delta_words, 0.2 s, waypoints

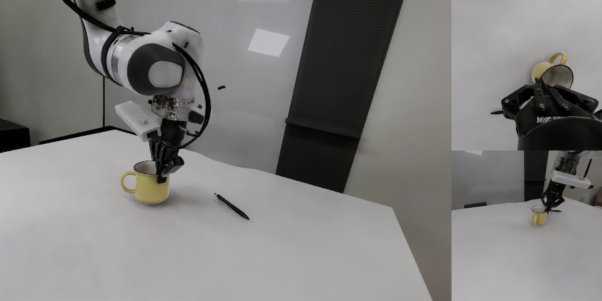R -123 279 584, -11 99 13, -66 -17 73, 8. Camera 360, 4 30 95, 99 -14 0

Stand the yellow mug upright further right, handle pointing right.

R right 31 up 32 near 20 tipnear 1 ccw 21 close 8
